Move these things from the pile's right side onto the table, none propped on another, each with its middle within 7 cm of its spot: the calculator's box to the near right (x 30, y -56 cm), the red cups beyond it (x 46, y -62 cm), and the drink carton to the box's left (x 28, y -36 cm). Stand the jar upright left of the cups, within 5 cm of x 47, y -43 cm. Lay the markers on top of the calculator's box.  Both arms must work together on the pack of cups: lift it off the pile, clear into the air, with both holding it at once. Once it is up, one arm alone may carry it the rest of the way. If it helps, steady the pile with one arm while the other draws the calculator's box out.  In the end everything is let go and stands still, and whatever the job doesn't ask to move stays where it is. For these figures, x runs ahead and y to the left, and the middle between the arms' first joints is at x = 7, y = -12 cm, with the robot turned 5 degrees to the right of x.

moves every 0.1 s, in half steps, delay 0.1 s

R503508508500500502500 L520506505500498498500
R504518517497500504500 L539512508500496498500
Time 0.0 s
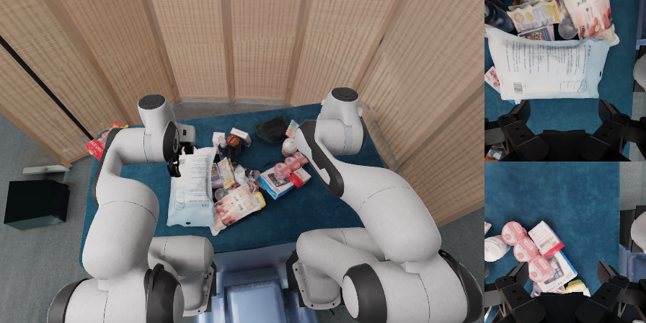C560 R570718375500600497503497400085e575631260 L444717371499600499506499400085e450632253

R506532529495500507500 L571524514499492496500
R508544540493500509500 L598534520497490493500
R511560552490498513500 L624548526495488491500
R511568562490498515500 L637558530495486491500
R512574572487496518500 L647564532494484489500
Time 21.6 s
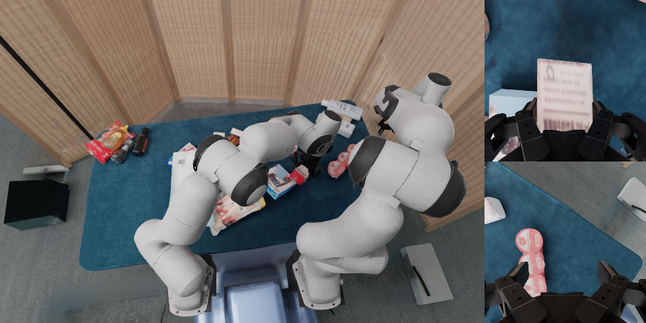C560 R651733406500600500564500423085e586627315 L566771388480596479573500431059e495655333

L497470493
L497472495
L498476498
L498484500
L498496500
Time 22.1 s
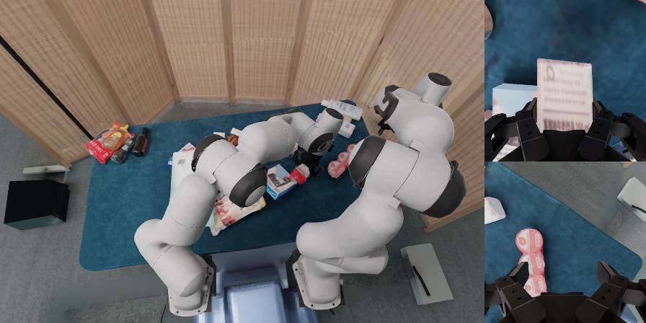C560 R651733406500600500564500423085e586627315 L566767387480596479572500431059e494653333

L498504500
L498508500
L498508500
L498506484503514490490
L498504469505526480490
L498500455508540473490
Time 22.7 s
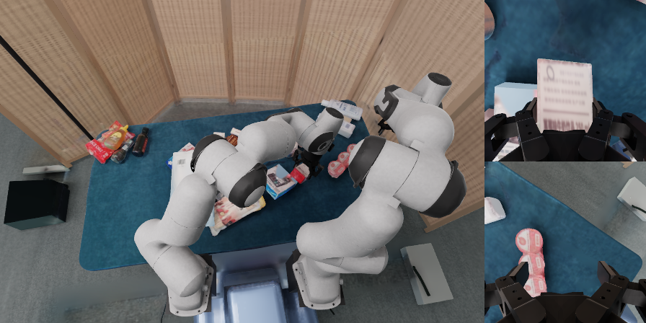C560 R651733406500600500564500423085e586627315 L566768387482596481570499429059e493651331

L492492442509546469490
L487486435509548467490
L486484433509548467490
L483488437509548465490
L483492439511548465490
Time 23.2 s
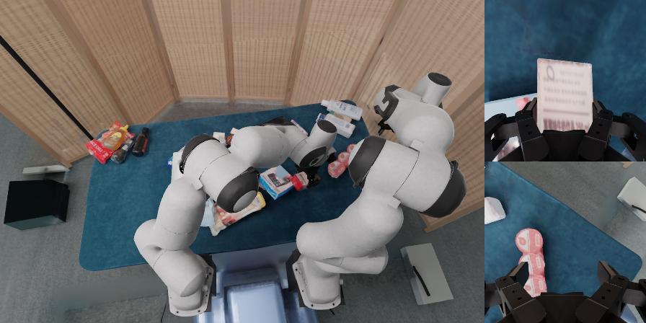C560 R651733406500600500564500423085e586627315 L567768377496599489547492412059e487643325

L484496441511550465490
L486498441511550467490
L488498442511550467490
L490498442511550467490
L492498444513550466490
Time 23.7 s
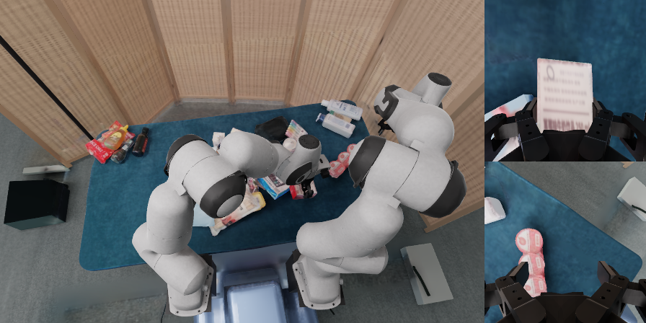C560 R651733406500600500564500423085e586627315 L565771367513599492518490402059e481637321

L492500444513548466490
L494504447515548466490
L494508447515548468490
L496522459514540474490
L500530472511532479490
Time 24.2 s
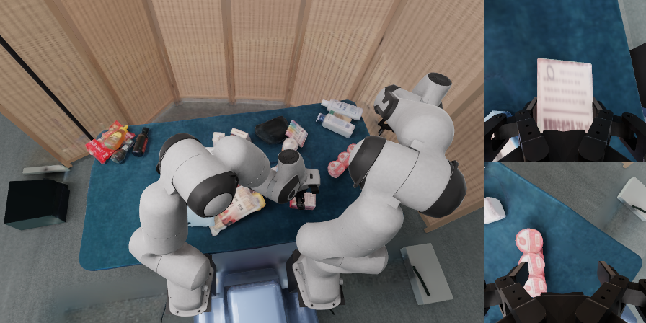C560 R651733406500600500564500423085e586627315 L563774356531595492489495401059e477636322

L507536483509524483490
L517528492506516487490
L525528498504510488490
L528524500501506490490
L528520500501506492490
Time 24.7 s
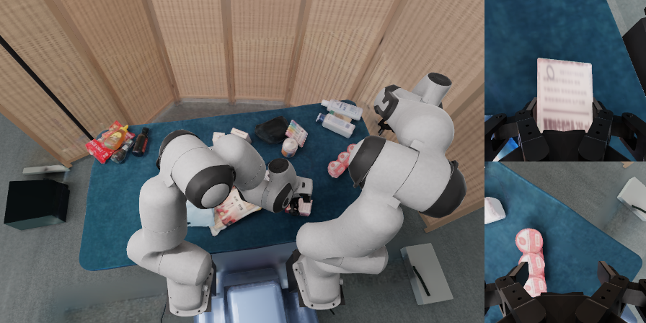C560 R651733406500600500564500423085e586627315 L561780354533594492481498402059e476638326

L530516502501506492490
L530516504503506492490
L531516507503506492490
L531518509503506492490
L531518509503506492490
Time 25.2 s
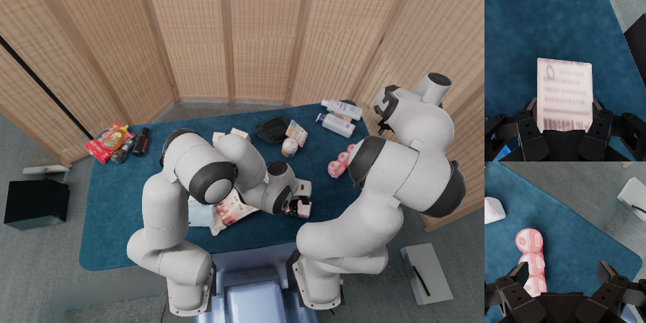C560 R651733406500600500564500423085e586627315 L560783353534594491481498402059e477640329

L531514509503506492490
L533510509503506492490
L533510509503504492490
L533510509503504492490
L533510509503506492490
L531510509503506492490
L529510506503504494490
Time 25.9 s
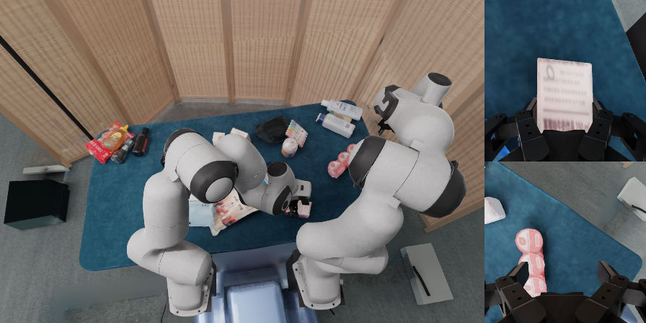C560 R651733406500600500564500423085e586627315 L561784353534594492481499402059e477640330

L527510506501504494490
L522510503
L516510500
L510510499
L507510497
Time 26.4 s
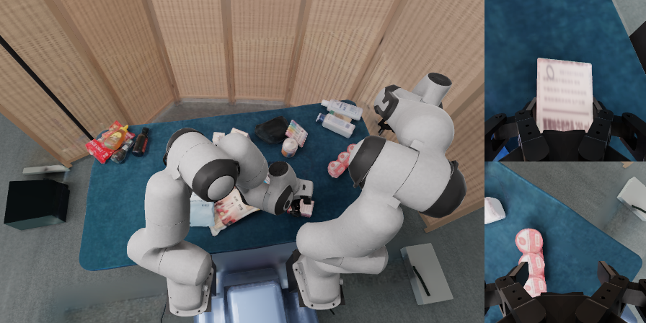C560 R651733406500600500564500423085e586627315 L564784354536593493480500402059e478642331

L505510497
L503508496
L503508496
L503508494
L503508496498502500525
L503508494498502500525
L503508494498502500525
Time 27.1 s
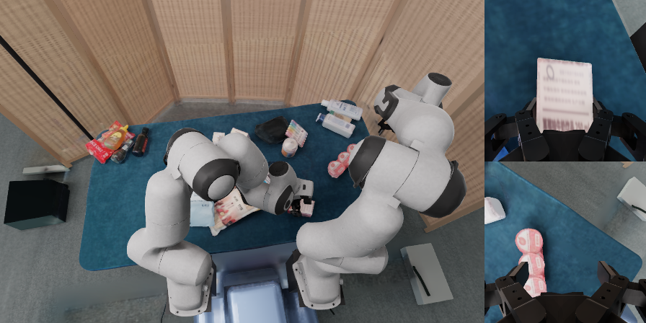C560 R651733406500600500564500423085e586627315 L564785354537593492479500402071e478643332

L503508496498502500520
L500500498500502500507
L498490500
R478508499497500504495 L487468504
R458514500495500507495 L479452505
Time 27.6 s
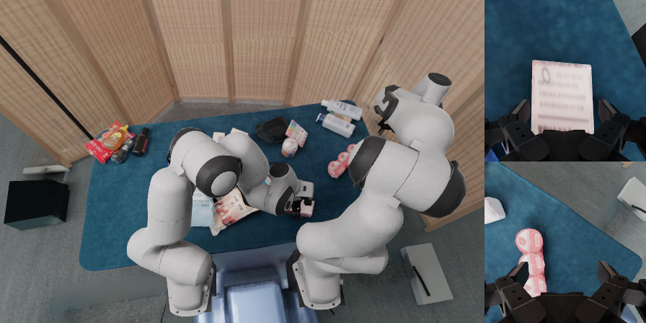C560 R651733406500600500564500423084e586627315 L565787354537592491479499402085e478643334

R425526501490500513487 L471428504
R398536503489502517491 L463410503
R372546504487502520481 L449388503501496508500
R356556503485502522488 L435376501502490512500
R346560502482502524477 L410380505501470520494
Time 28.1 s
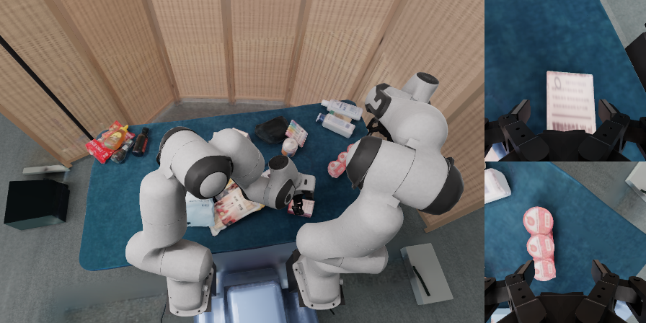C560 R631739406488599491565501424059e584627317 L565772358539592490479498402084e472637325

R344562501480504523488 L390390508500452526494
R348566502480504523477 L375408512500440530489
R350568502480504523488 L368424515499434532494
R352568503478504523478 L368434519499430532489
R354568503478504523488 L367440523499430534494
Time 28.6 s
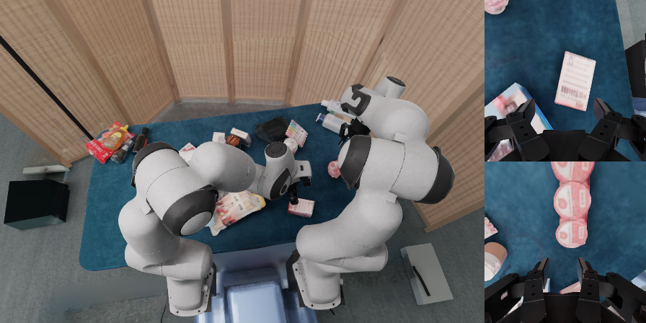C560 R601748405472594479565503424029e582629322 L550757362526596498514495401070e466627305

R354568505478504523478 L369442525499430534490
R354568505479504521488 L371442526499430532495
R356572503479504521479 L373450526499430532490
R360574502479504519489 L375460526499430532494
R386580493484504514489 L398496517502446527494
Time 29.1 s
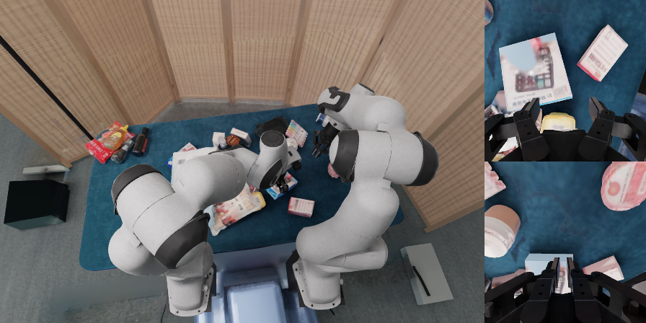C560 R575757405459586470565504424002e579632329 L533750369510599502549497413057e463625293

R411586489489504508500 L424530509501462520500
R441582487493504503500 L452548495502476512500
R464578487 L472558486501486508500
R481558491 L486546486499490504500
R490538497 L490532486498492502500
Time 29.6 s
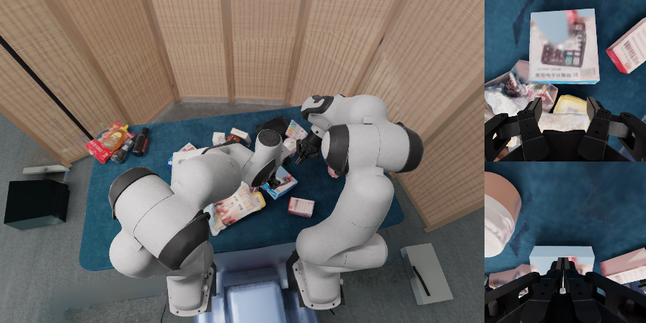C560 R563769401455582464564502423001e577635337 L525756371502600504561502421056e463625293

R496524501 L491516491498494502500
R497516504 L489508494500494502500
R497516504 L489504494501494504500
R498514502 L489504494501494504500
R498512500 L489504494
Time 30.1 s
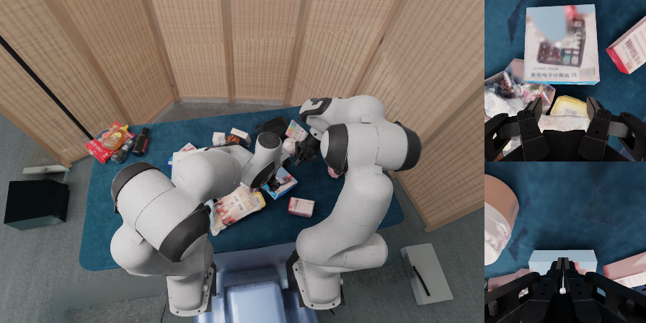C560 R562771402455583466563502423001e577636338 L525757370502600503562501422056e463625296

R500508500 L491504495
R502506500 L491502495
R504504501 L492500497
R504502501 L496498499
L498496502
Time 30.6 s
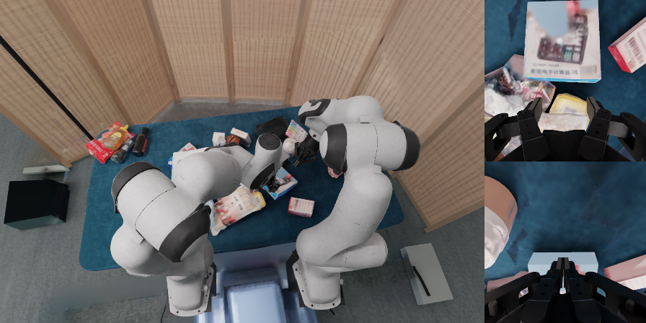C560 R562772401456583466563502422001e577636338 L524758370501600503564502423056e463625296

L498496502
L498496502
L498496502
L498496500
L498496500
L498496500
L498496500
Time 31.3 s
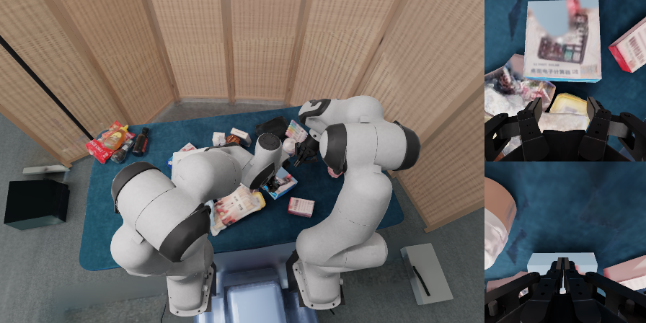C560 R562772401456583466563502423001e577636338 L524758370501600503564502423056e463625295

L498496500
hold
hold
hold
hold
hold
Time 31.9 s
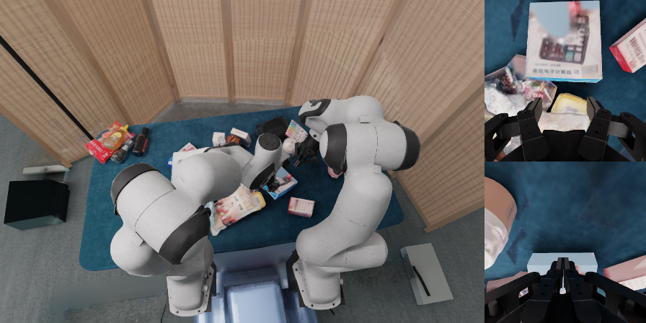C560 R562772401456583466563502423001e577636338 L524757370501600504564503423056e463625295

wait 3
R496512499498502500499 L499514504498502498500
R495524495496504497499 L499528508496506497500
R489538490496504497499 L499542510497506495500
R484546488496504497499 L502556512497506495500
R480550483 L508566511495504493500
R479548481 L515572508493502493500
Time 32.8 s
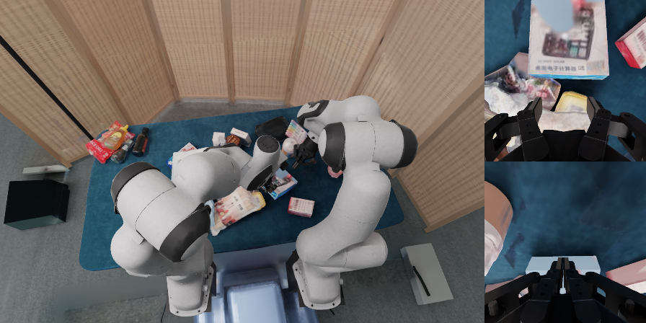C560 R560778401455582465562501422001e576638341 L521762371499600506561505421056e463626299

R481544479 L521572505491500491500
R481538477 L521570505491500491500
R489526480 L520554505491498493500
R491520480 L517540507493498493500
R485518476 L525530512493498493500
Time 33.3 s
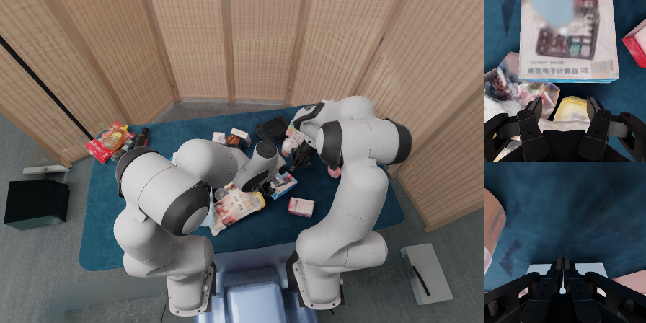C560 R558781400454582466562501421002e576639343 L521769370499600504561504421056e462627308

R480514471 L534524519495498493500
R475512466 L539524522495498493500
R471510461 L543526524495500493500
R470508459 L545530523493500493500
R469506461 L545532523493498493500
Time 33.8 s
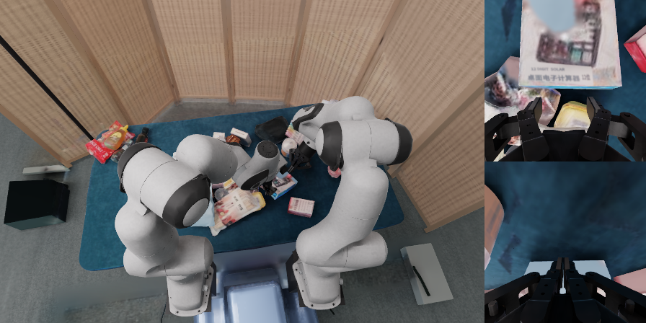C560 R556781398454582465562502422002e575639343 L523770373500600505561504421056e462628312

R477506466 L538530520493498495500
R484506473 L530528515493498495500
R486492472 L529512512493498495500
R488480470 L531498511493498493500
R490460468 L531480509493498493500
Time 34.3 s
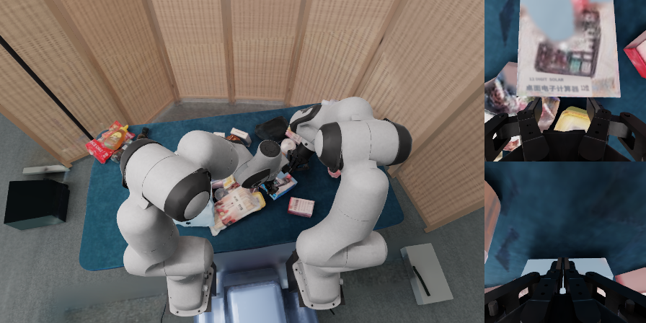C560 R554781397455582466562502422002e575638341 L525771373499600505561504421056e462629314

R493442467 L533460507493498493500
R493424463 L531442507495500493500
R496410459496504497499 L529428508499500494500
R496404455494502497499 L529422508501502494500
R497404451495502495499 L529420506503502494500
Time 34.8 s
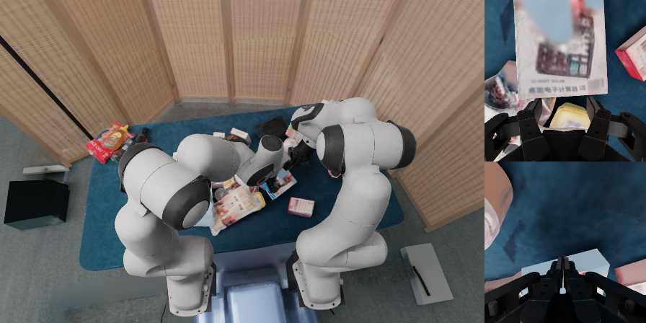C560 R555772398454583468561504421002e575635336 L526762372499600502562502422056e463627307

R497426453493500495499 L527440506501504494500
R495448453493500495499 L527460508501502494500
R494468455490500497499 L527478508499502492500
R496482455490500497499 L529490506497502490500
R496486457490500497499 L529494506496502489500
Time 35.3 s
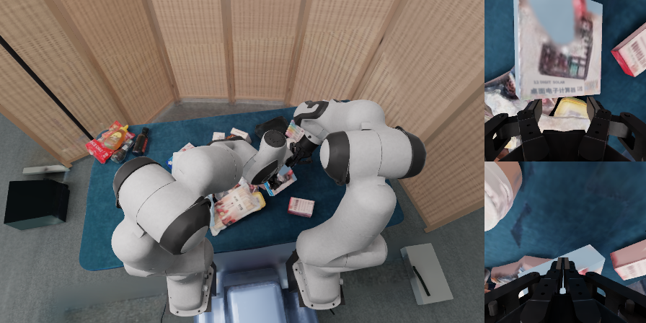C560 R555766397454583469561504421002e575631330 L526757372498600504562504422056e463625299

R496484459490500497499 L529494506496502489500
R493482465492500497499 L527494508497502492500
R492480469494500497499 L527494508497502492500
R492480471494500499499 L527494508497502492500
R492480473494500499499 L527494508497502492500
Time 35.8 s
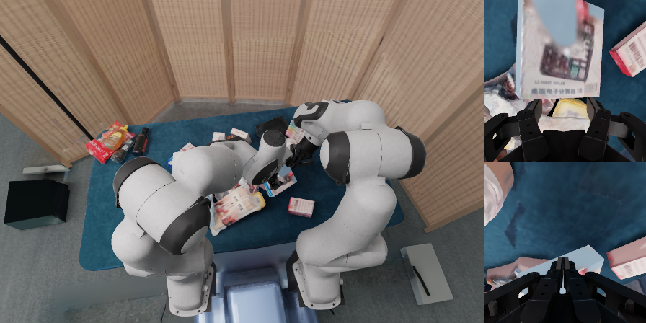C560 R555767396455583468561503421002e575631329 L526757372499600503562503422056e463625299

R492480473494500499499 L527494508497502492500
R498466469494504497499 L537484511499506492500
R505452466495506495499 L548472515499510490500
R520430462495512493499 L562454517500514488500
R528412460497516493499 L574440517500518486500
R545400452497522492499 L589428513501524482500
R558394446499526492499 L600420511503528480500
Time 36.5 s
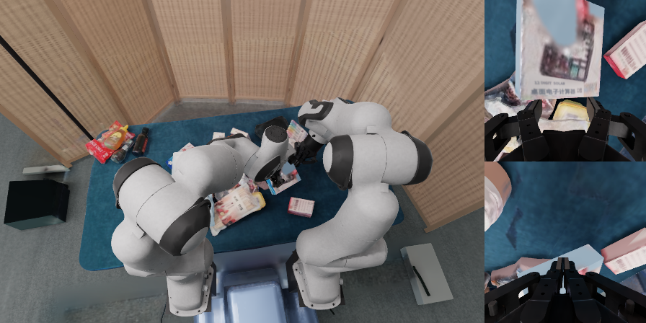C560 R562759396456585471555500417002e576629322 L531751374502600503556501417056e463625298

R564408435499528490499 L607434501503530480500
R563426426499528492499 L608448496503530480500
R551448427497524492499 L600466490501528482500
R549466424497524492499 L601482484499528482500
R551478425497524492499 L604494483497528479500
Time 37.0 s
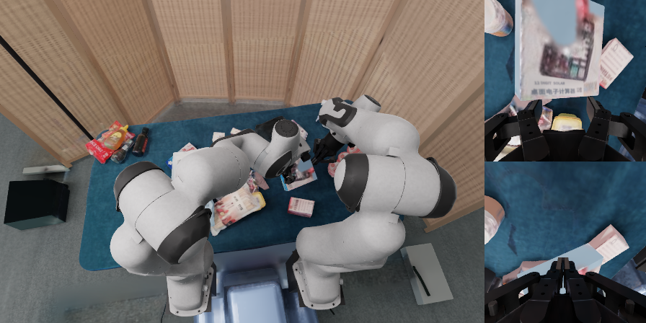C560 R578748389458588481541499409002e578625306 L543743373508600505542502409056e464625296

R549486430497522492499 L603502485497526479500
R555488431499524490499 L613510486495526477500
R560488434502526488499 L617516485493526477500
R555488439502526488499 L615516489493526477500
R557488440504528488499 L619518489493528477500
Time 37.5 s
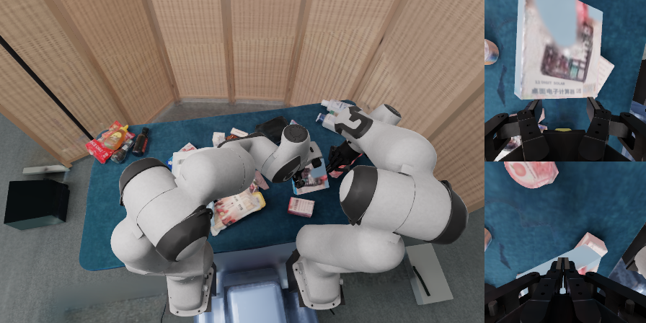C560 R591747379460590485527497404002e578624296 L555742368515599505528501404056e465626299

R559488440504528486499 L621518487495530479500
R553490443504526486499 L617518489497528481500
R555490441504526486499 L619518487497530479500
R557490442504528486499 L623520486497530479500
R551492445504526488499 L619518487497530479500
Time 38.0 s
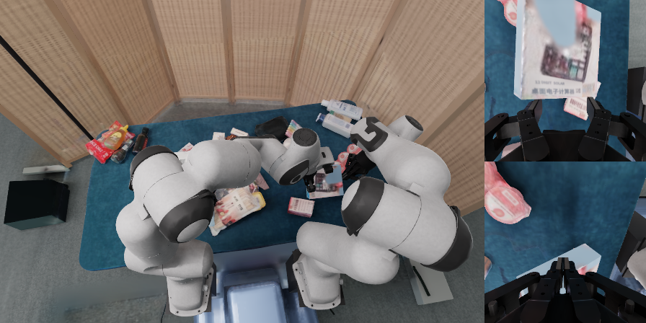C560 R606746370465593492512496401002e576624288 L568744365522597504513501401056e467628308

R553496443506528489499 L624524484495530479500
R555502443506528489499 L626528484495530479500
R543504452504524488499 L615528489495526481500
R539518455503522490499 L611544490494524483500
R532528462503520490499 L604554491496522485500
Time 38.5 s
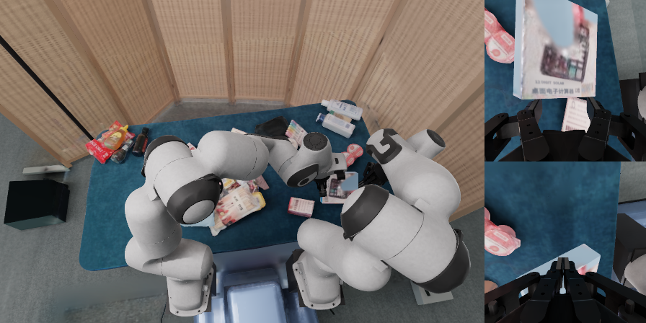C560 R620747362470595500497499400002e575625283 L581746361529596500498501400056e470632318

R518530470503516492499 L594554494496518485500
R509536477501512494499 L584558494496514487500
R502538484498508498499 L576558495496510487500
R498540488 L570554494496508489500
R496540489 L568548494496508489500
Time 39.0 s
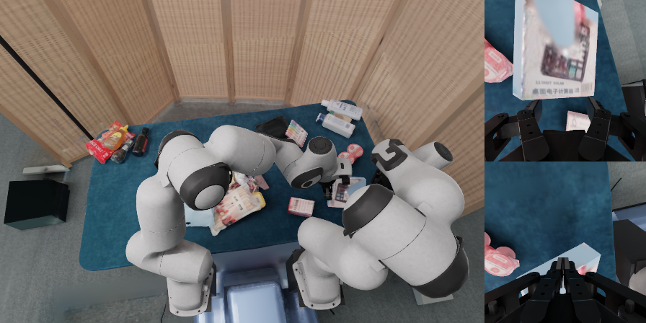C560 R626752358474596504488501401002e575624283 L588754361531595498491501400056e475637326

R491536493 L564540493497506490500
R491532495498500500499 L561534495497506490500
R489528494 L561532495497504490500
R489528494 L559530495497504492500
R487528494 L560532493497504492500
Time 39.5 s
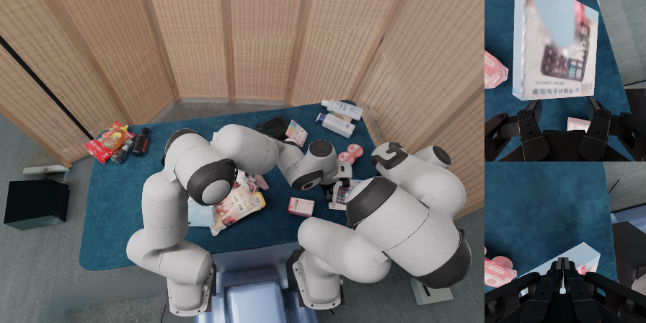C560 R628756357475597503487500401002e577624286 L590758360532595497489500401056e477640329

R487530494 L560532493497504492500
R484524496 L557528494497504490500
R482520497 L553524496497502490500
R480516501 L551520495497502490500
R478512501 L549518497499502492500
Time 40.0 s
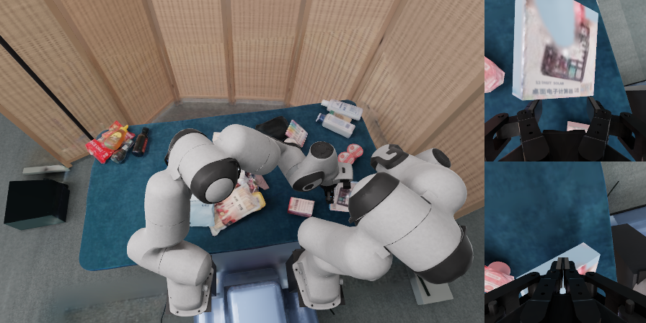C560 R629758356475597503486500401002e578624288 L591760360532595496488500401056e478641330

R477510503 L549516497499502492500
R477510503 L549516497499502492500
R477510503 L549516495499502492500
R477510503 L547516495497502492500
R474520500 L543524494497502492500
R470528500 L539534494497502492500
R470540500 L539546494497502492500
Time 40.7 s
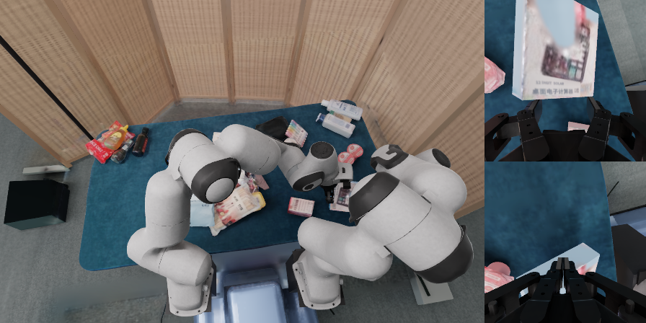C560 R629759356476597503487500401002e579624289 L591761360532595496488500401056e479642331

R469548502 L540556492497502492500
R471552506 L541560494499502492500
R475552508 L541560494499504492500
R479550517 L544560500497506492500
R482550524 L547558509497510492500
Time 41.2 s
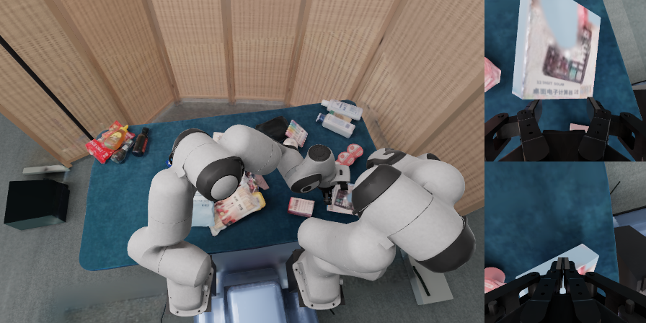C560 R628766356476597503487500401002e582624295 L591768361532595496487500401056e481645334

R487548532 L552558518497514492500
R491548537 L555558524497518492500
R495548538 L553564524497520493500
R495548538 L549568523497520493500
R495548534 L548568519497516493500
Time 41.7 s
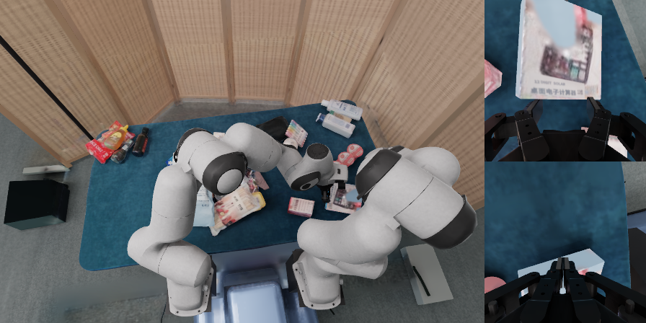C560 R630773360476597504486501401002e586625304 L592773366532594494481501402056e483649338

R494544529 L544566515497512493500
R492536525 L542558506497508495500
R491532521 L538552502497508495500
R491528521 L537548497497506495500
R491526521 L535546497499506496500
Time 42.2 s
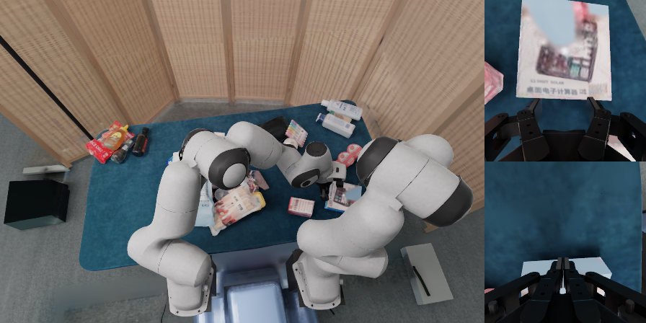C560 R631778362475597504486500401002e589627313 L594778369533594492478500402056e484655343

R489524519 L535542495499506496500
R489526519 L533546495499506496500
R491528517 L533548497501506496500
R491526517 L533546495501506496500
R490524515 L533544495501508496500
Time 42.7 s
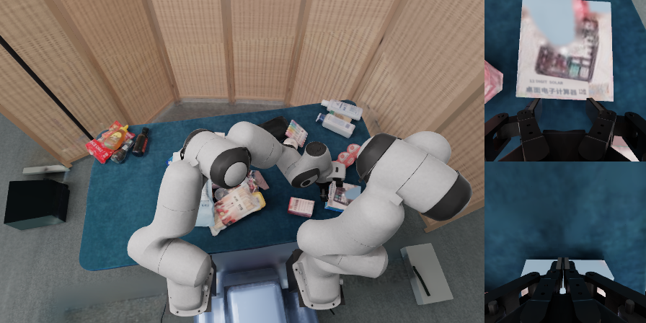C560 R632780363474597504486500401002e590628316 L594780370533594492478499402056e485656344

R490520513 L533540493501508496500
R490518513 L531538492501506496500
R488516512 L532534490501506496500
R488514510 L532534490501506496500
R488514510 L532534490501506496500
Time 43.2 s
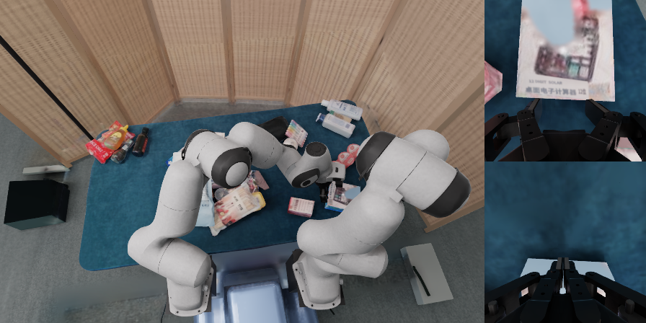C560 R632781363474597504486500401002e591629317 L594781371533594492478499402056e485657344

R488514510 L532532490501506496500
R488514510 L532532490501506496500
R497510510 L520526491501506496500
R503508508 L509518493501506496500
R511504508 L499512496501506496500
R517500507 L486504496499506496500
R520500505 L482500495499504496500
R522498503 L477500495
R520482503 L475486494
R522464499 L473472492
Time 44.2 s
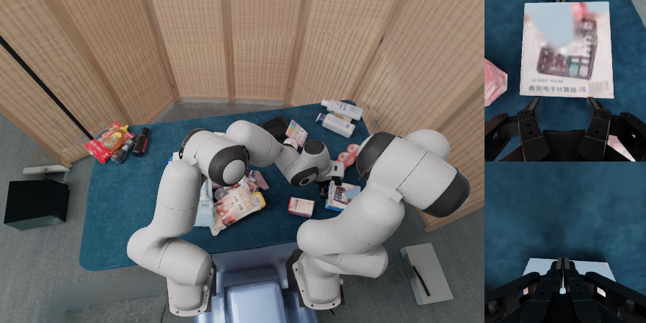C560 R633780364474596504487500401001e590628315 L594778371535593491476500403056e482655344

R523436497 L469444493
R523410497 L464422497
R512378504502498498499 L449400501
R505356507504496499499 L436386507499498508500
R474366525507478495514 L404396518500494512500
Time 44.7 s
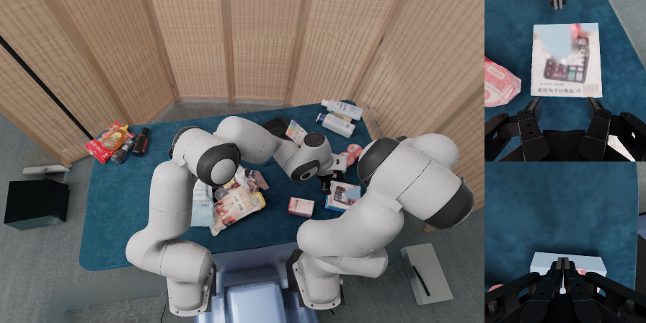C560 R635765365473596501492499400002e587626306 L591759372536593491476500403056e474646339

R448384537509460493508 L377412528500490516500
R422426549509446491516 L351442537499486520492
R405460557508436489500 L338464543499484520492
R399488558508430489516 L336476545501482522488
R399502554508428489508 L338480545501480520500
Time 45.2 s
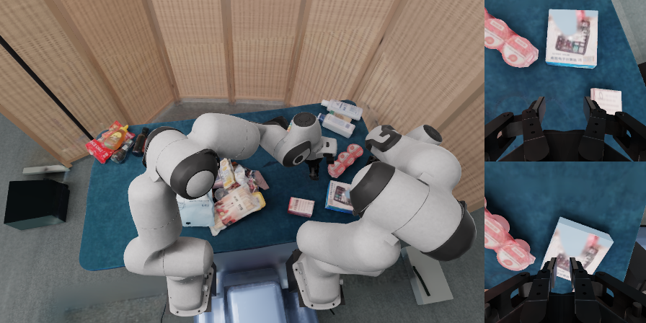C560 R619753377476597498526505404023e581624296 L568746381527596495485499401046e465634326

R405504555510426487515 L342476544499480520492
R413502556512428488509 L344472542499480520500
R415502558512428486516 L344468544501480520492
R416502561512428488509 L346468544501480520500
R418502565512426488516 L346468544501480518492
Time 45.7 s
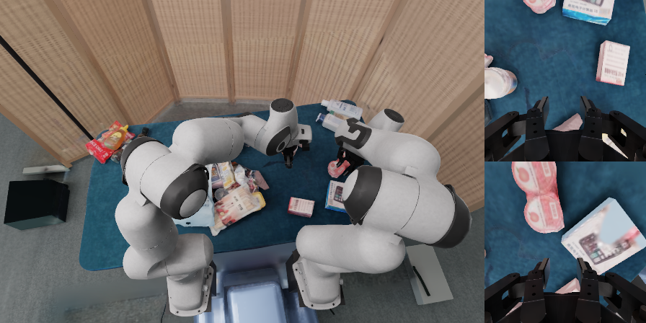C560 R601752386482598495563507422043e579624298 L544741390517599497496498400036e461628314

R419504569512426488508 L348468546501480518500
R420506575510426485515 L350468545501482518493
R422506580510428485509 L356468544500482516500
R421508583510428487516 L371472538500484514494
R421510587510428487509 L384476534500486514500
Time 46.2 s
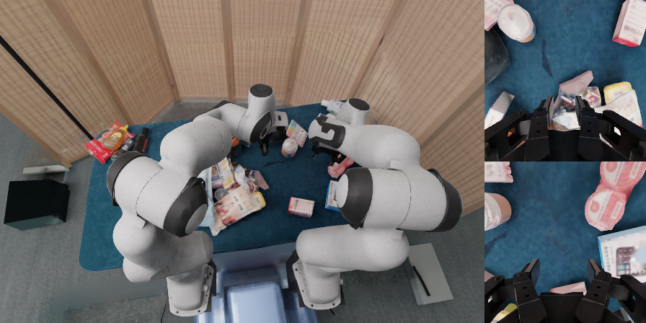C560 R582752397489599495591508458059e576624302 L519734400506600500508499400028e460626304

R421510587510426487516 L405482525500488512500
R420510589510426487508 L418488520501492510500
R418518589510428487515 L443494514499496508500
R420526589510430489508 L458500508499498508500
R443552573507446491509 L471502504499500506500
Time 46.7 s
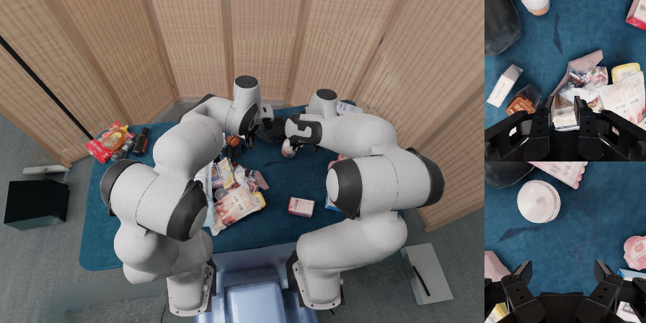C560 R564752409497600498600503502083e573625312 L508731403503600500514500401025e460625301

R467574558507462493500 L477504503499502506500
R492580539505478495500 L479504503499502506500
R506574529503488496500 L479504503499502506500
R511548524503492496500 L481502503
R509524524505494497500 L487502504
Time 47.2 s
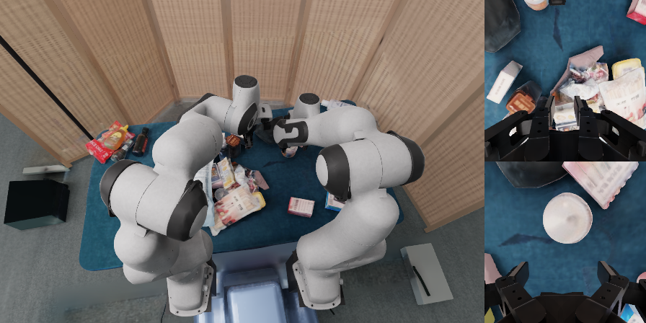C560 R559764413499600498599502517085e570628322 L506731403500600500513500401025e460625301

R509506524505496497500 L493502503
R509498522505496497500
R509498522505496497500
R509500520505496497500 L504502499
R508502515 L504502499
